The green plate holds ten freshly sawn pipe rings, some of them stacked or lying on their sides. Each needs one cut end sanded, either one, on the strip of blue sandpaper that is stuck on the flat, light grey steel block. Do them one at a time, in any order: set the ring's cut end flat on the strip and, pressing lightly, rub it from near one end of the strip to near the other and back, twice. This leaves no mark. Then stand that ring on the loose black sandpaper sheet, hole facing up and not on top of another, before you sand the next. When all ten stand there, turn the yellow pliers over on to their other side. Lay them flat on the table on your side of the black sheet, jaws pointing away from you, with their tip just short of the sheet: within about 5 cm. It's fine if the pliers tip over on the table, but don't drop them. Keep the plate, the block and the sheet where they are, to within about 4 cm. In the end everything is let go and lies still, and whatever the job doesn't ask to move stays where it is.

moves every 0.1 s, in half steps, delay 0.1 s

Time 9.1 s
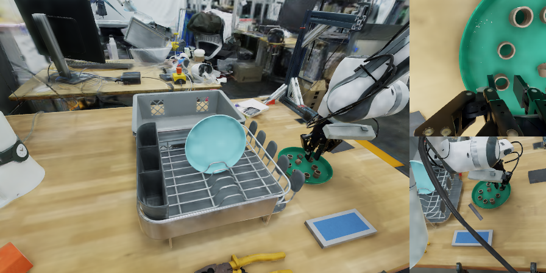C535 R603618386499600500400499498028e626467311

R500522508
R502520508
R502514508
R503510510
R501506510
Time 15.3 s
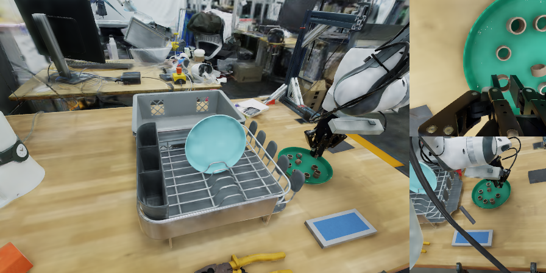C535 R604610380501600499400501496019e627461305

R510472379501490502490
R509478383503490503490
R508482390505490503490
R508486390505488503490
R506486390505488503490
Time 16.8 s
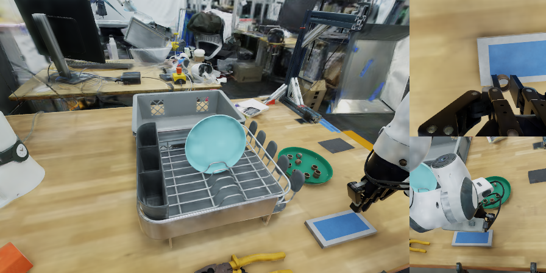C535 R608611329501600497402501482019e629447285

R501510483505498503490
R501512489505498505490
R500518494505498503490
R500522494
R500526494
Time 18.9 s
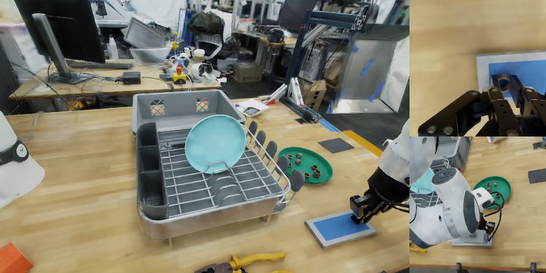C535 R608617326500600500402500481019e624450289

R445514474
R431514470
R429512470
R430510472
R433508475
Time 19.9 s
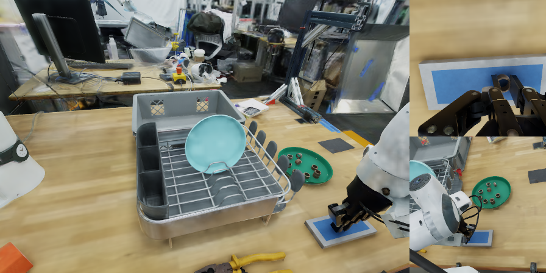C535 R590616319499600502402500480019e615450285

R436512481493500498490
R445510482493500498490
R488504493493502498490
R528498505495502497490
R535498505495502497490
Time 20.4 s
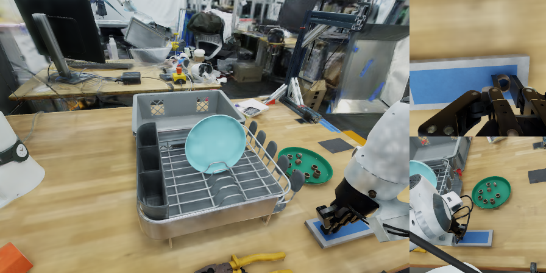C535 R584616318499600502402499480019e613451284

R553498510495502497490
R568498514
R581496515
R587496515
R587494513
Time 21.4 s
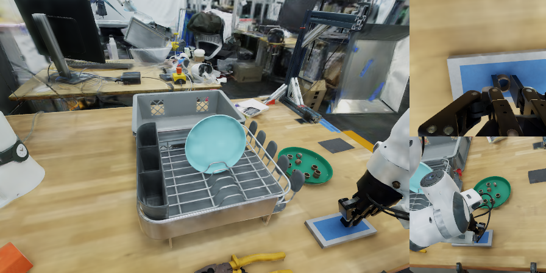C535 R601616324499600501402500482019e621450288

R575502508
R566504506
R521506494
R482508482
R478508481
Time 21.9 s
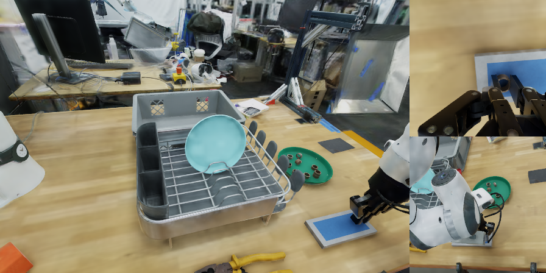C535 R608617326499600502402499482019e624450290

R461508478
R444506472
R429504468
R422504468
R423506472
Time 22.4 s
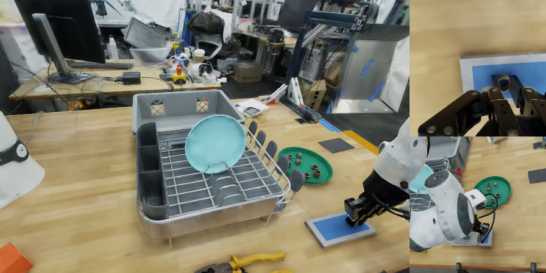C535 R602616323499600502402500480019e621450288

R429508476
R432508482
R432508482495502497490
R432510480495502497490
R430512480495500497490
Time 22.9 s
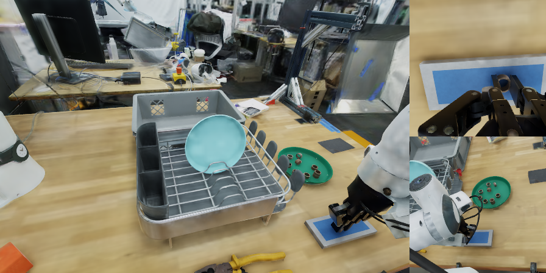C535 R591616319499600503402499480019e616450285

R439512482493500498490
R448512484493502498490
R490504494493502498490
R526496505495502497490
R531496506495502497490
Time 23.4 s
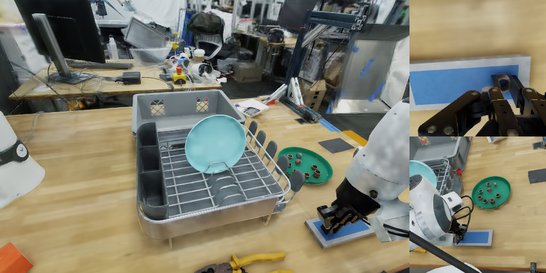C535 R584616318498600502402499480019e613451284

R548496509495500497490
R564496513495500497490
R579496515495498497490
R585494515495498497490
R587494513495498497490
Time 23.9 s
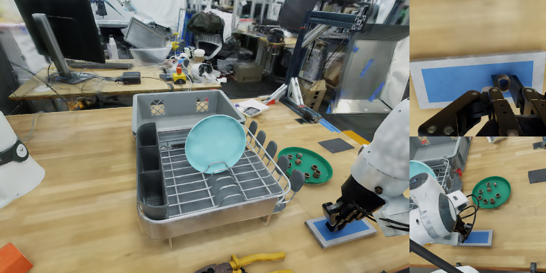C535 R590616320499600502402499481019e615451286

R584494512
R582492510
R577490509
R564490505
R555494505
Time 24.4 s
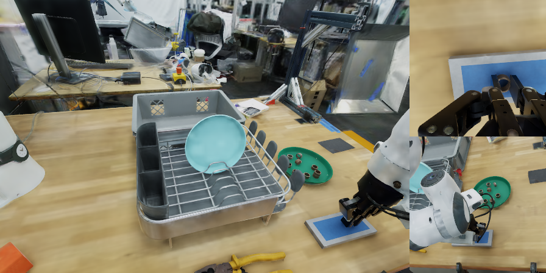C535 R601616323499600501402500482019e621450288

R549494503
R544492502
R544492502
R542492503
R540492503
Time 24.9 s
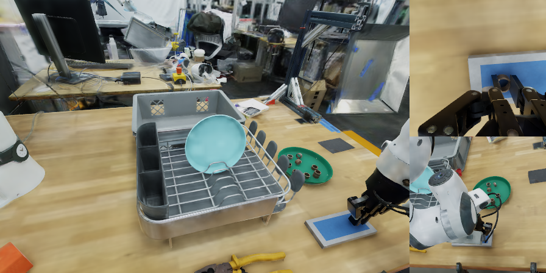C535 R606616325500600501402500482019e624450289

R540492503
R538492502
R534492501
R529492498
R524494497
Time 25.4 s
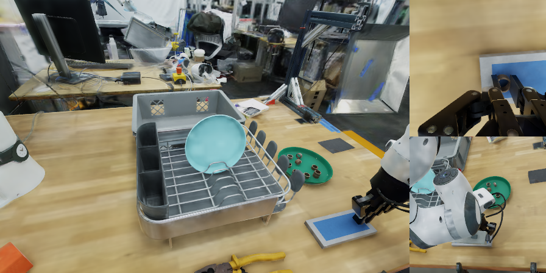C535 R609616326500600501402500482019e625450290

R522494498
R500500500500500500490
hold
hold
hold
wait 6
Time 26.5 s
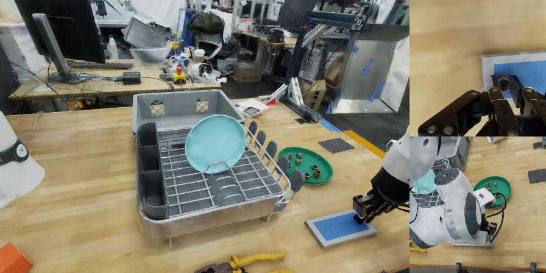C535 R610617326500600501402500482019e626450290

R501472502
R501444502500502500490
R512434528500514500490
R525430553500524500490
R539436572500530500490
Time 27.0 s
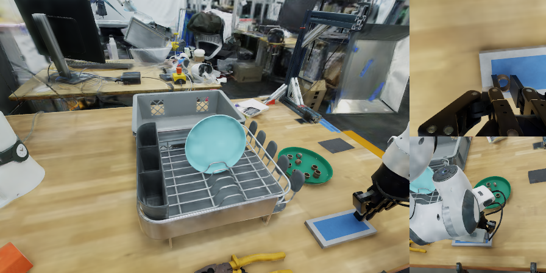C535 R609613327499600501401499485019e627448287

R545448585498534499490
R544462591498536499490
R541472594498536499490
R540478597496538499490
R542486596496540499490
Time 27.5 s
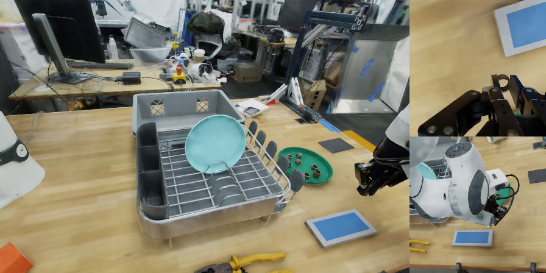C535 R617606342499600503400499505019e632446283

R542492596496540499490
R542498598496540499490
R543500600494542500490
R543502600494542500490
R543502602493542498490
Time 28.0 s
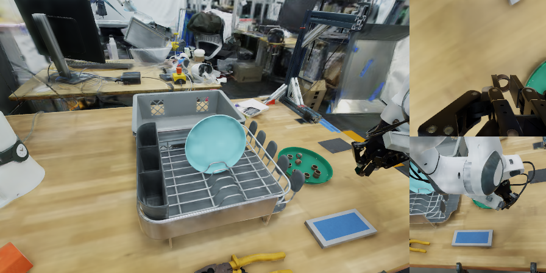C535 R624604358499600503404498528019e634448288

R543504602493542498490
R543504602494542500490
R543504602496542499490
R546504603496542499490
R545504602494540500490
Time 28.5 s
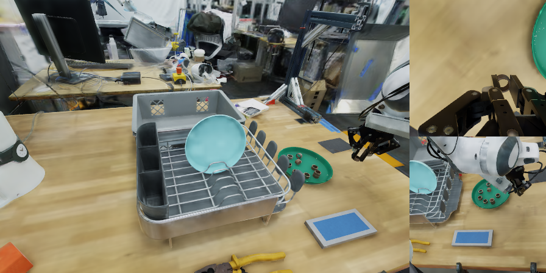C535 R631604375499600503413498550019e634453297

R546506603494540500490
R546506603494542500490
R546508603496542499490
R546510603496542499490
R546510603494542500490
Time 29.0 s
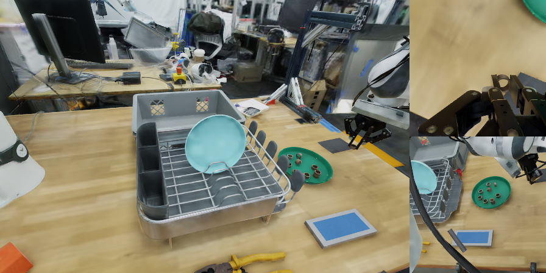C535 R638605392499600503427498568019e635460305

R546510603494542500490
R546512605494542500490
R547516607496542499490
R546518605496542499490
R544528596496540499490
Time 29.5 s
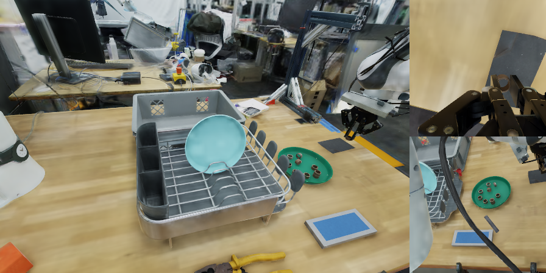C535 R646607410499600502447498585019e635470315

R540532582494536500490
R536534569494530500490
R531530558496526499490
R526520547496522499490
R521516531496516499490
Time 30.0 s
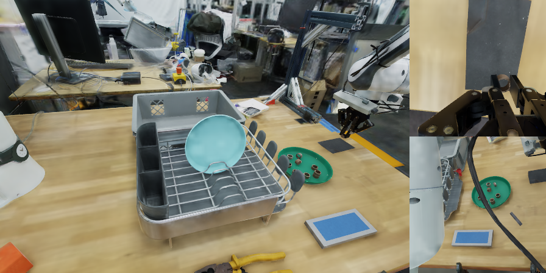C535 R650613420499600502460498592019e636480322

R518512520496510499490
R516510512496508499490
R517510508496508499490
R517510508496508499490
R517510508496506499490
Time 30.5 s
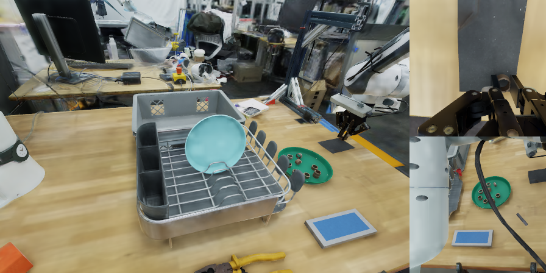C535 R651618422500600501463499593019e636485324

R517506510498506499490
R515502510498506499490
R513496511498506499490
R513496511498506499490
R513496511498506499490
R513496511498506499490
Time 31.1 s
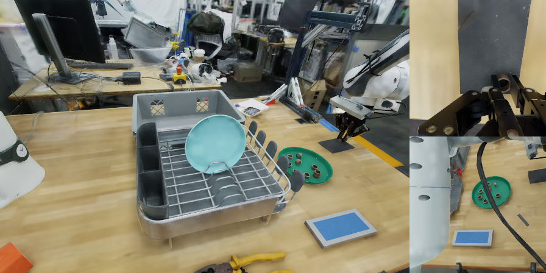C535 R651619422500600501463499593019e636486325

R512496507498506499490
R511496503
R508496500
R504496499
hold
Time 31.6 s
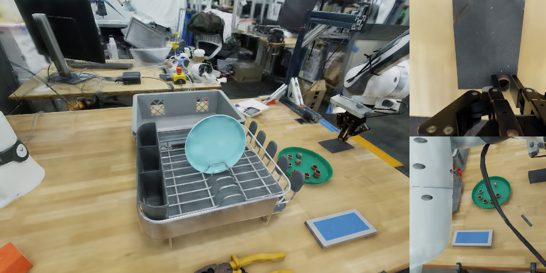C535 R653619423500600500466500594019e637488325

hold
hold
hold
hold
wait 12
R499500498501500502514
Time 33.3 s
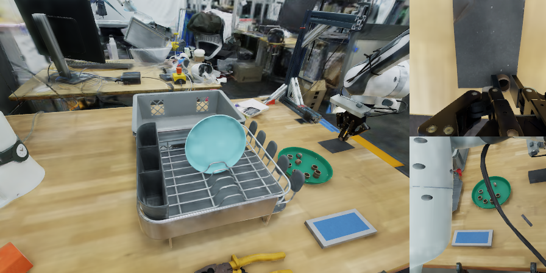C535 R653619423501600500466500594019e637488325

R499500498501500502513
R499490496501500502513
R498478494501500502506
R498452494501498502500
R496426493500496500500
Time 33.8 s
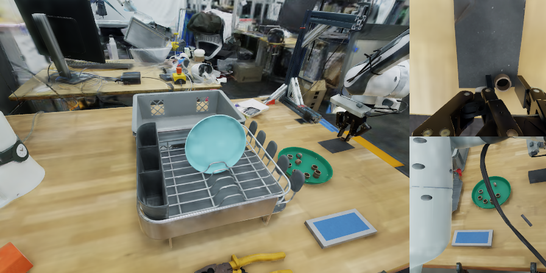C535 R653618423500600500466500594032e637486324

R475424472498484501500
R455432452498474501500
R441448440498468501500
R432464428498464501500
R429474426500460500500
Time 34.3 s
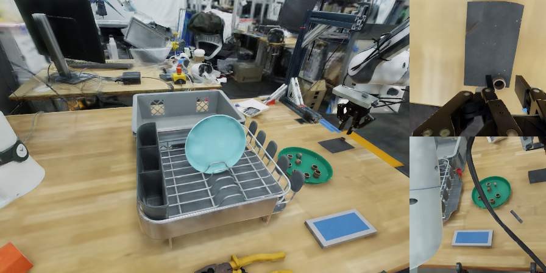C535 R647608419500600499457501590032e635478320

R435480431502462501500
R435486431504462501500
R437486432504460501500
R440488436504462501500
R437488437506462500500
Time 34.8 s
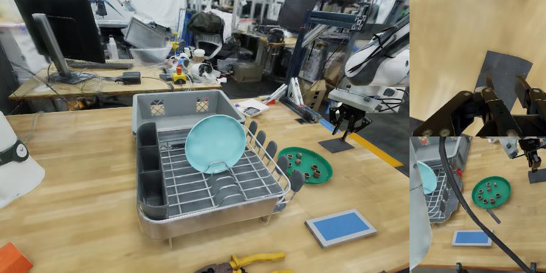C535 R632606405500600497436502577032e631468313

R437490437506460500500
R438490441506462500500
R438494441504462501500
R436496441504462501500
R439496445507462502500
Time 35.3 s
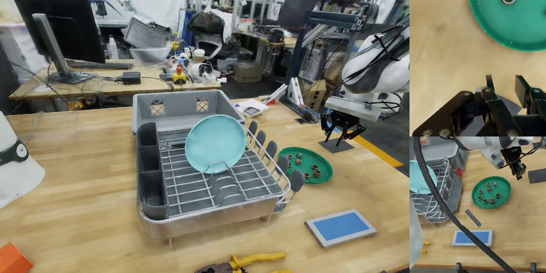C535 R620606394500600497422502563032e629463308

R439500446507462502500
R444502449507464502500
R450504456506468500500
R459504466506472500500
R471508477506476500500
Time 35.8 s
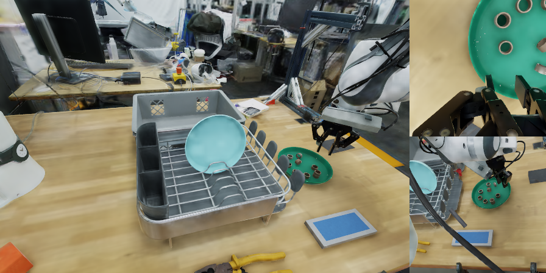C535 R608607383501600497411502546032e626460304

R480512489505480503500
R488514495505484503500
R492514502507488502500
R491514507507488502500
R491516507506490500500
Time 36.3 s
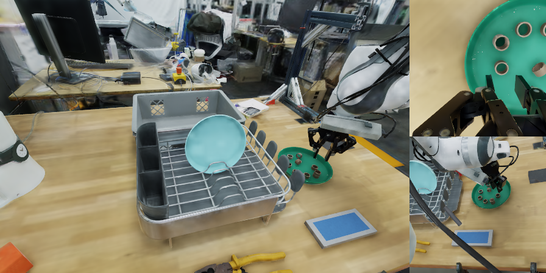C535 R604610378500600497407501537032e625459303

R490518507504490501500
R488522508504490501500
R491520511505490503500
R494518514505492503500
R497514518507494502500
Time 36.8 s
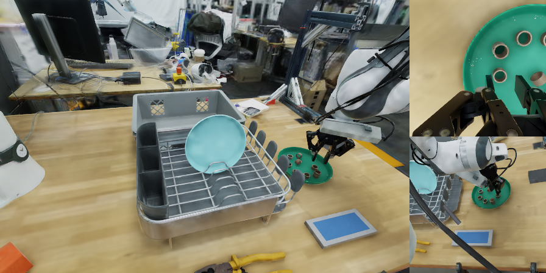C535 R602611376501600497406502533032e624460303

R499510519506496500500
R499510519504496501500
R499510519504496501500
R499510517
R500508515
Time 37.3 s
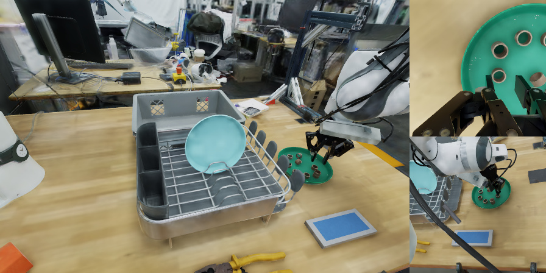C535 R602612377500600499405501532032e624460303

R501506512
R501502510
R502500508
R501498504
hold
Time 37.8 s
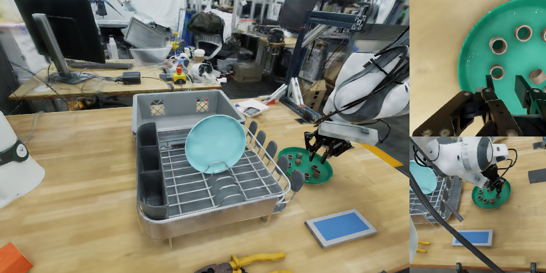C535 R602613378500600500405500531032e624461305

hold
R501498496
R501498496
R501498496
R501498496
R501498496
R501498496
R501498496
R501498496
R501498496
R501498496
R501498496
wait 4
R499508498
R499518498
R499524498
R498528499
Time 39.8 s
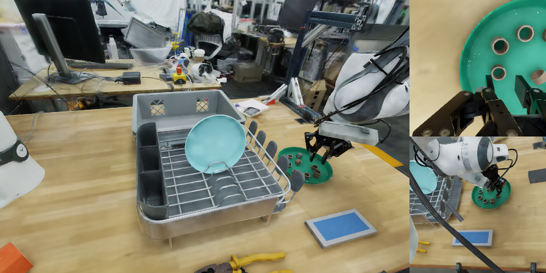C535 R603613378500600499405501531032e624461305

R498530501
R498532501
R497528505
R495526505
R495526505507502502500
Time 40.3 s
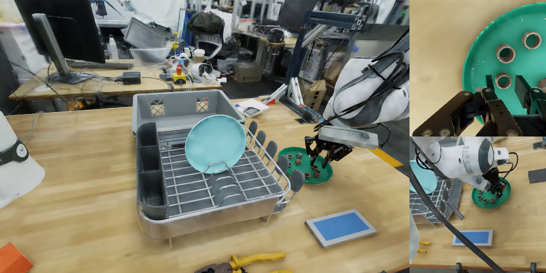C535 R603616376501600497405502531032e623463306

R496522507507502502500
R496518507507502502500
R494514510
R494512510
R494512510
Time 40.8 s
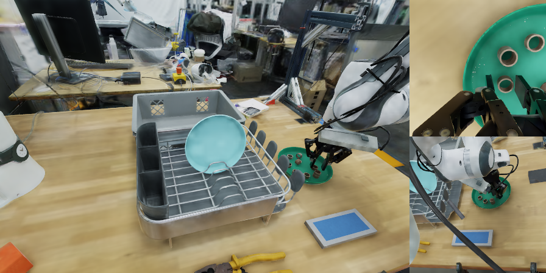C535 R603618375501600498405502532032e623463307

R494512510
R496512507
R497510505
R497506503
hold
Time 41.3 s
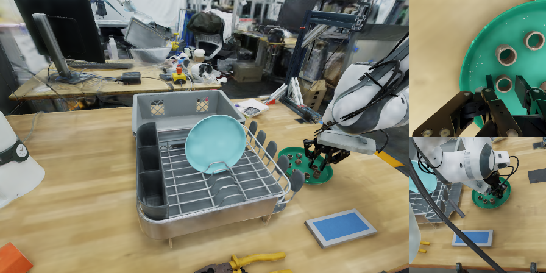C535 R603619376500600500405500532032e623464307

hold
R499496502
hold
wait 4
R500498500498500501468
R501498498498500501468
